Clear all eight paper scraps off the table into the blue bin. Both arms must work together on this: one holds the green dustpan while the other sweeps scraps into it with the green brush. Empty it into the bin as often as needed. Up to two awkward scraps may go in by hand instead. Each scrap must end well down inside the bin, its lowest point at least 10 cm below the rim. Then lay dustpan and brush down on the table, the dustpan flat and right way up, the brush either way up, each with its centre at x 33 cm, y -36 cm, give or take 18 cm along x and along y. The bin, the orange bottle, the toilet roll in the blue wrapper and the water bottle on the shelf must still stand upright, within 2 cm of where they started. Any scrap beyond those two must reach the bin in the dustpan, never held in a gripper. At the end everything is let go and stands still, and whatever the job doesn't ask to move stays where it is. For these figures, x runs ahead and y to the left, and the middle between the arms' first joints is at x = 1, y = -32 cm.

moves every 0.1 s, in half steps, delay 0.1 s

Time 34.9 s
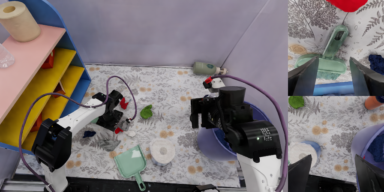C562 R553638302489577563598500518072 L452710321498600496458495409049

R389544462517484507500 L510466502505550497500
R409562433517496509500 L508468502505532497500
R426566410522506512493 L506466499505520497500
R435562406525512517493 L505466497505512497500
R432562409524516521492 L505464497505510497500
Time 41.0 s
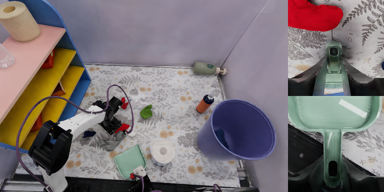C562 R499710248467571563589501546027 L453717320498600500434499425021

L500518492
R500484500500500498490 L500500492
R500468498498498498490 L499482494
R505448495498496491490 L500436478488500498490
R507428495498494489490 L499390463482498497490
R498408502502494492490 L525358456475492481490
R489394506506494499490 L549340457472486464490
R486380511507496505490 L584328457468478437490
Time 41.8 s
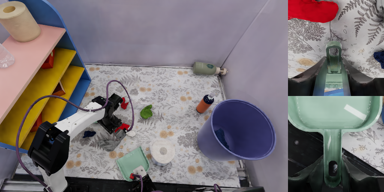C562 R503705245472577557586495550027 L456708318502600493435496424021

R485370513508496510490 L606324456461470417490
R489372516510494510490 L626322457456464402490
R492376519510492510490 L634320463452458391490
R502390521509484508490 L635322467449460386490
R512400523509478506490 L636320471451462385490
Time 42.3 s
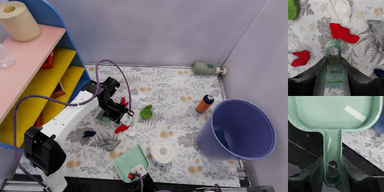C562 R504688245469578554584496554027 L476684316549585479450508414021

R542418535507466505490 L625322475458468392490
R567430544505456505490 L611326475467474398490
R592446561506456509490 L587350470474482413490
R611466568508456510490 L574370474480488425490
R600478564511458506490 L563386480488492435490
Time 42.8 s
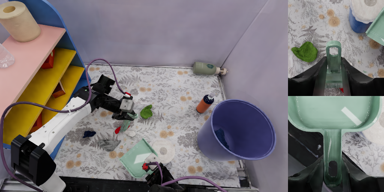C562 R518677252459579546575501567027 L494668312588544479476503403021

R579478554513456507490 L557398479493496440490
R556476550515460505490 L546424474498500449490
R549476550517466505490 L536442474503504454490
R543472551519478506490 L520478480505506464490
R537470552521486506490 L509508483505506474490
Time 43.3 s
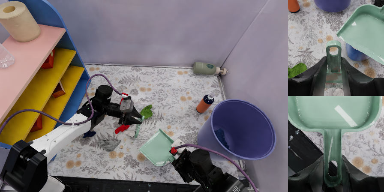C562 R539677264455578543572504569027 L502668307597519483483495402021

R513470537520484504490 L500524490505506483490
R497470528520484504490 L496540497504504489490
R488470522518484501490 L473522505506504491490
R489470524518490501490 L451498513510504492490
R491470525518494501490 L417496520
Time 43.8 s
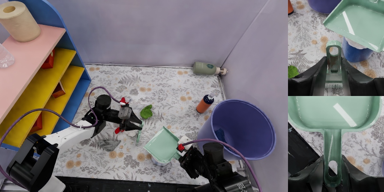C562 R543677266452577542569504572027 L502676304597512479479496402021

R493470527518496501490 L388496529
R493470527516498503490 L394496522
R493472525516498503490 L413494509
R494476521512500502490 L453478501
R495484513508500502490 L474460495
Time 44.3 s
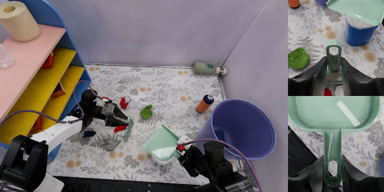C562 R543675268451575545568500574027 L486677309598510480480498402021

R499492506 L491414506498494502490
L496366520498490502490
L512348545504476499490
R502502498 L524346564513464498490
R502502498 L547394581509448498490
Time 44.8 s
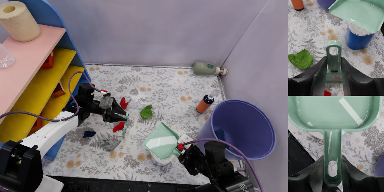C562 R542673269450573547567499574027 L485666313598512485485496401021

R502502498 L570428601505436497490
R502502498 L598442623505424495490
R502502498 L611452644505416495490
R502502498 L616450655509412494490
R502502498 L616444659514412492490
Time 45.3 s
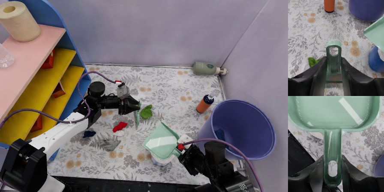C562 R542673269450573547567499574027 L502664327597518517518493402021

L610432646519420487490
L603422632521430484490
L573434604522446482490
L549448581522458480490
L516486554518470483490
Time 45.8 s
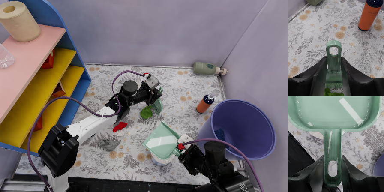C562 R542673270450573547567498574027 L525668346585520549550497414021

L499514536515478487490
L491516523512486488490
L488520510512490488490
L469506492510492490490
L448506476505494493490
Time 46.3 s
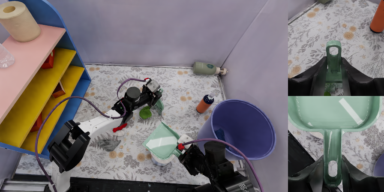C562 R542673269450573547567498574027 L525676349581515556557499418021

L421504456500494498490
L402506440495496503490
L395506433495498505490
L395506433495498505490
R500500498 L397504433
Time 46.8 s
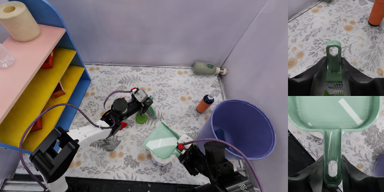C562 R542673269451573546567499574027 L511677338580510559559500419021

R500502498 L397502433
R500494500 L415490447
R497486504504498501490 L434474463
R488476520506492501490 L463454483
R481468537508486502490 L477446493502502498490
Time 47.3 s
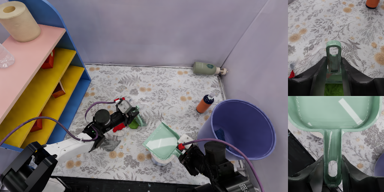C562 R542673269450573547567499574027 L495679326580514559560498420021

R465468566506478499490 L487422485497510506490
R450468590506470499490 L489400473492520511490
R435470616508458500490 L470400457493536515490
R422472629512448500490 L450406445497550516490
R430488631514438501490 L399438442499556518490
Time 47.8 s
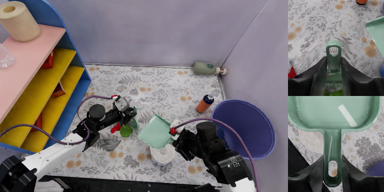C562 R536669283448577538559500580027 L492670321584522550552495415021

R441504623518432501490 L365464439496560520490
R473534605516430503490 L363468441499558518490
R500554594513432505490 L380460438502558513490
R515564578509436504490 L412452440505554507490
R517566560506440503490 L429452447507548503490
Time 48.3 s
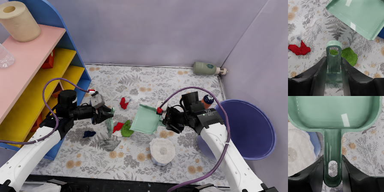C562 R530677307441579519530500595027 L466667317589536527531495405021

R511552539505440505490 L446466463504538501490
R509542528505444507490 L455474479504528499490
R509538528505448507490 L476474479503520494490
R512542535502454509490 L490470480506514491490
R509546526498462508490 L500462482508510489490
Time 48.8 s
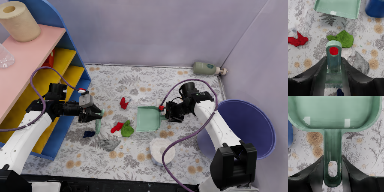C562 R534689319440580503501497600027 L456668315590541512515495401021

R507550516494470509490 L502458490508506489490
R501532494492480509490 L501456494508504489490
R497510485494486509490 L501456496508504489490
R495492483496492511490 L503456496508504489490
R495486483496494511490 L502458498510504492490
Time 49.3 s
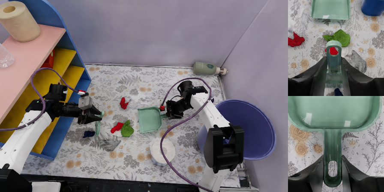C562 R536698325441581495488498599027 L456667313591540509513494401021

R495488483496496511490 L502468498507502493490
R496488481494496511490 L500480498505500495490
R495490483494498509490 L500488498
R494492487495498505490 L500494498
R496494491
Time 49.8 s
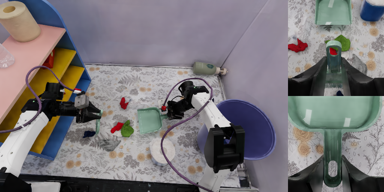C562 R536697323438578493487499599027 L456662313593536510511498401021

R497496495 L500506502
L500506502
L500506502
L500508502
L500508500
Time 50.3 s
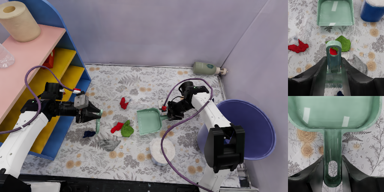C562 R535697322437577491486500599027 L456662313593536510511499401021

R502498502 L500508500
R502498502 L498508498
R502498502 L498508498
L498508498
R502498502 L498506498
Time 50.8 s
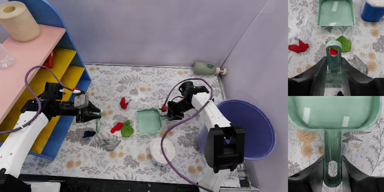C562 R535697322437577491486500599027 L456662313593535510512499401021

R502498502 L500506498
L500504500
R502498502
R502498502
R502498502
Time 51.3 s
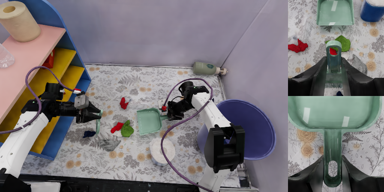C562 R535697322437577491486500599027 L456662313593536510512498401021

R502502500504506499490 L508492502502506492490
R505504497505512497490 L516482503503512482490
R505508487503516494490 L518482503505516476490
R507518473497516493490 L519482506505516474490
R510528471496516489490 L517482507505514476490
R510536471495516485490 L515480509506510479490
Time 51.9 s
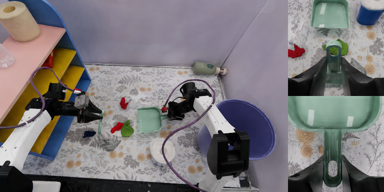C562 R536695321437578498492495600027 L458664313595530505507495400021

R501544472494512480490 L511480508507508485490
R493546474494506478490 L507482507507506487490
R492548480494504480490 L506482513510504490490
R497548485495504483490 L505480515512504490490
R504544489494504487490 L504496519516504489490
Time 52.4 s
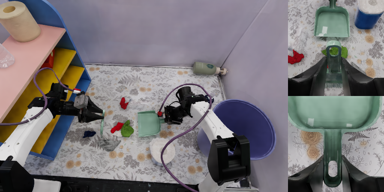C562 R534699318444583500495497600027 L459663313597525503504496400021

R506544489494504489490 L504512521517504487490
R504540489493502493490 L502550509507504487490
R503540486493502493490 L501584496494502487490
R503544484491502494490 L507580495494502487490
R503546482491502494490 L514560503501502486490
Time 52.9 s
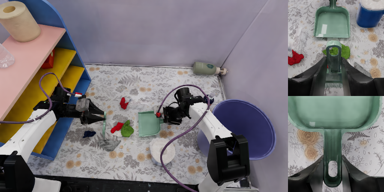C562 R535701318446584502496495600027 L460672313598521502503496400021

R503544482491502494490 L530520512507502485490
R503542482491500494490 L546498517509502485490
R503538484491500494490 L560494516508500491490
R503536484491500494490 L570492518507498495490
R503536482491500494490 L595486523507494497490
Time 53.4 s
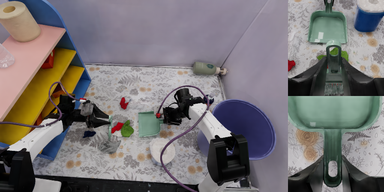C562 R535702318446584502496495600027 L466678312599512500500496400021

R503538482489500494490 L617480527504492499490
R501534484491500494490 L637480529504490499490
R502526488493502497490 L645486532502488498490
R502520490494502497490 L639486539503484496490
R503512494 L636478545505482493490
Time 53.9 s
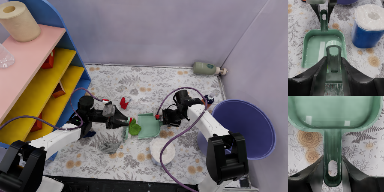C562 R535706317447585500496498600027 L489678310599513495496495400021

R504506499 L607472545507482487490
R502504498 L584468541508482481490
L548456536505484485490
L527444530504488491490
L499418518502494498490
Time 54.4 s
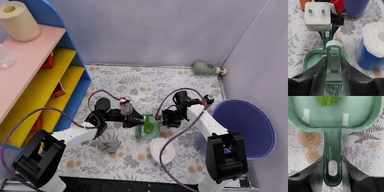C562 R535707316448585499497499600027 L505678312600509498499493400021

L474398507501498504490
R498486500 L437398500504498513490
R496470499500498502490 L409408497509500518490
R478448496497494516490 L389444497509500526490
R461426492494490529490 L384482490506502534490
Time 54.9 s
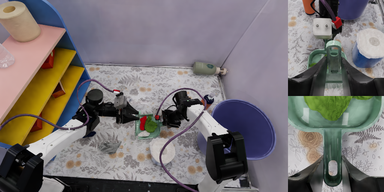C562 R535707316448586499497500600027 L496663313599514499501492400021

R436410506499484547490 L388502488503504535490
R415402516502480564490 L392502491504504533490
R408422533506478573490 L411490495505504525490
R406442543508478575490 L431482499509504518490
R425490528500482563490 L462486495506506509490
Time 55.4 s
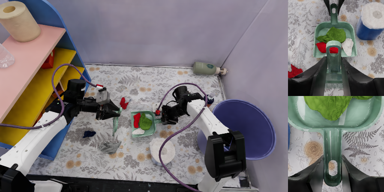C562 R526698318433573492489501599027 L476661315595532503505495400021

R440520515496486550490 L483494495505506505490
R459510512501492539490 L494496497504504503490
R471488513506494530490 L500492502504504501490
R479470512509498526490 L501490506506502499490
R482464511508498524490 L500488508506502499490
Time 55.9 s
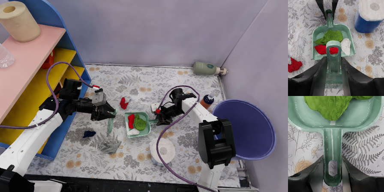C562 R519706319422561485483504599027 L472661313593536501504495400021

R484464509508498522490 L502488511506502499490
R486466508506498520490 L500490508
R486468508505498517490 L501496504
R491472506503500515490
R493476507504500511490
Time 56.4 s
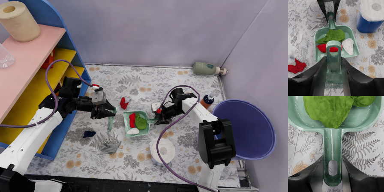C562 R518704319419557485482501598027 L472659314593536502502498400021

R495482505503500507490
R497486504
R497488504
R499490504
R499492504
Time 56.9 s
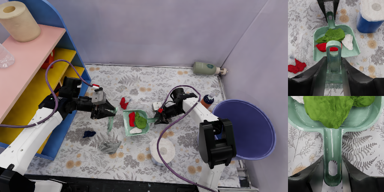C562 R517702319417553485482500598027 L472659314593536502502498400021

R500494502
hold
hold
hold
hold
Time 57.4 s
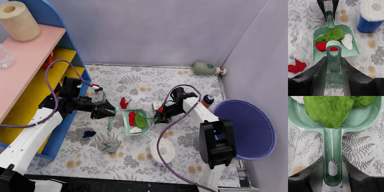C562 R517701320416553485482499598027 L472659314593536502502498400021

hold
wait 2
R506492503497516495490 L501490537505480497490
R507484507493530493490 L500478575511460496490
R517452477488552489490 L494470613516430493490
R525430446482568486490 L485458640520406492490
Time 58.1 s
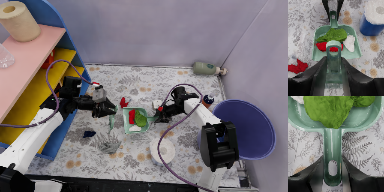C562 R517698320416553491489499599027 L473660319594534508510497401021

R535406413481580484490 L479448659525384487490
R536386407483588484490 L478436675528370483490
R541388402485588485490 L481436680529364479490
R549402397481588484490 L479438681531360476490
R567426395477592483490 L481456680529362475490
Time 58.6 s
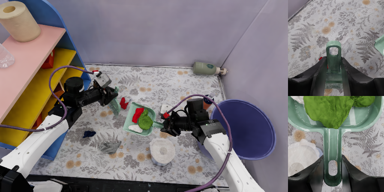C562 R523670300422557525530500595027 L472658343573530562564503423021

R582444392471594482490 L484458676529366475490
R593442398475594483490 L492442657536386474490
R597424409485594483490 L494428635542402472490
R598410438497590485490 L486458591539426475490
R599412460505586485490 L481496557532446480490
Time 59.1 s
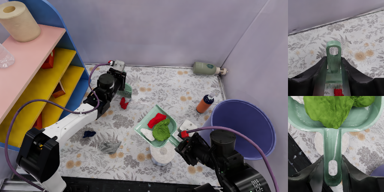C562 R535648275442561554569500573027 L476665370527523593596504471021

R619448505506594481490 L480536520521462486490
R638472535505602476490 L481562502514474492490
R652486548507606473490 L485554481509480494490
R654480546512604470490 L490534469511484494490
R646468535514594468490 L492508435511486494490
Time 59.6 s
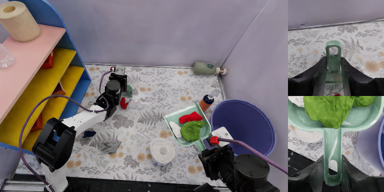C562 R555638269479563575594491533027 L473677374514517598599502486021

R640460525515586466490 L493508401507488497490
R631454515513578464490 L491510370500490500490
R626452510510570459490 L491512360498492502490
R615452504503560454490 L488510361498492502490
R610452501497554451490 L482510364498490500490
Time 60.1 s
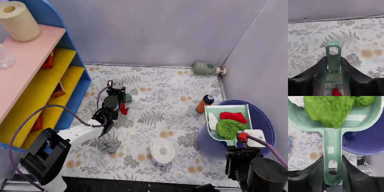C562 R576633267523558578597476490027 L473676356513512598599501487021

R602450499490544445490 L479508366498488500490
R596448498484538444490 L475508367498486500490
R588446499477530440490 L473506368498486500490
R582448500471524439490 L468502370500484498490
R575450504461514437490 L466498392500484498490
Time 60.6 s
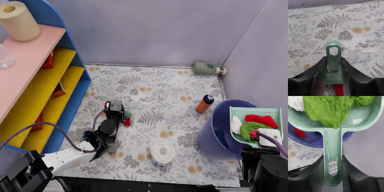C562 R590626262550554568585453475027 L473677331516513598599501483021

R570452506454508434490 L463500415500482500490
R565452513444500432490 L464486452500480500490
R559454520436492429490 L466472475500480502490
R553458533425484426490 L460446486497478504490
R547462542417476423490 L457420490497476506490
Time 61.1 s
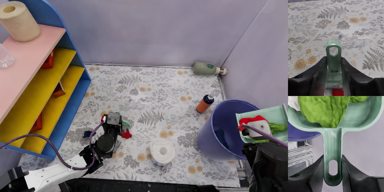C562 R597621261563554556566425498027 L472676318516514598599502484021

R536468556407466421490 L444408497498468502490
R525472568401458422490 L427410500499458496490
R516484576402456426490 L385450502494442497490
R511496580406458429490 L353480502490428498490
R509504567426470441490 L317492507490414498490
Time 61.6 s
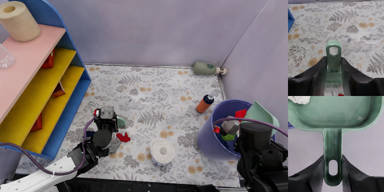C562 R600620270568557547529421554027 L464665318503519598600502497021

R510510553444480450490 L303484506493408497490
R511502537466492463490 L299470508497404493490
R513498527481498470490 L301458508501404494490
R511490525491502474490 L320458506503412494490
R511490525494506476490 L340466505504420499490
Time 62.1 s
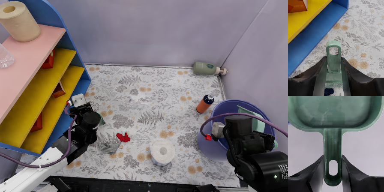C562 R599623275569559541508437577027 L431665322458530586590501544020

R511490525496506479490 L380482499501438504490
R511490525498508479490 L411488495503452507490
R512488523500508480490 L445482489507468507490
R511488518500508480490 L463472489511476508490
R509488514501506484490 L473464491513480509490
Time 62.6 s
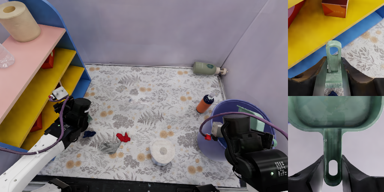C562 R600623276571557541505438578027 L414667324438536570575502566020

R509488506500506488490 L477462493515482509490
R509486498502504492490 L476462495514482511490
R505490493501504494490 L476462495514482511490
R504494491 L478464496512484511490
R502496492 L481470494511486508490
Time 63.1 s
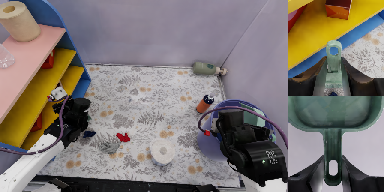C562 R600622279576553538503439579027 L413665323435534568573502568020

R501500494 L485480495507490507490
R499502496 L489488494505492505490
R499502496 L493494497503496505490
L496496497
hold
